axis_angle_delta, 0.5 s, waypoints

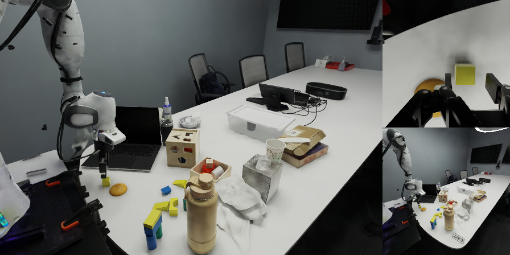R 317 181 69, -15 7 -99, 41 91 0, 49. Camera 118 -644 648, 57 69 -44, 77 -64 -1

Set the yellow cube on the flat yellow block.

position: 0.2 0.1 -4.5; rotation: -0.36 0.02 -0.93 0.8; gripper: 4.9
